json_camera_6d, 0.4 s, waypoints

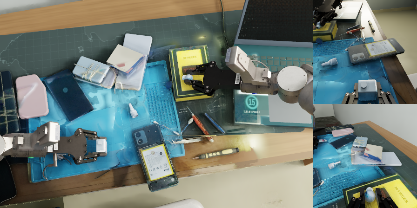R 90 -72 983, -91 -9 40, 23 -92 32, 21. L -143 111 955, 93 6 36, 6 94 -32, 33. Camera 969, 0 -32 -95
{"right": {"position": [0.090, -0.072, 0.983], "rotation": [-0.336, -0.383, -0.860, 0.228, -0.919, 0.320], "gripper": 0.021}, "left": {"position": [-0.143, 0.111, 0.955], "rotation": [0.362, -0.321, -0.875, 0.061, 0.945, -0.322], "gripper": 0.033}}

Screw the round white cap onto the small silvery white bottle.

{"right": {"position": [0.084, -0.071, 0.971], "rotation": [-0.335, -0.387, -0.859, 0.233, -0.918, 0.322], "gripper": 0.011}, "left": {"position": [-0.143, 0.111, 0.955], "rotation": [0.361, -0.323, -0.875, 0.062, 0.944, -0.323], "gripper": 0.024}}
